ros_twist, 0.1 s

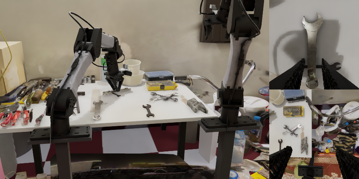R 272 -356 310, 43 2 -90, -2 -100 -3, 94. L 467 85 23, 5 -13 -99, -88 -47 2, 38. Camera -845 166 456, 94 -13 -32, -14 -99 0

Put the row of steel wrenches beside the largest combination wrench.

right_twist: {linear: {x: 0.000, y: 0.000, z: 0.000}, angular: {x: 0.00, y: 0.00, z: 0.00}}
right_gripper: {position: 0.094}
left_twist: {linear: {x: -0.004, y: 0.001, z: -0.029}, angular: {x: 0.02, y: 0.04, z: 0.00}}
left_gripper: {position: 0.038}
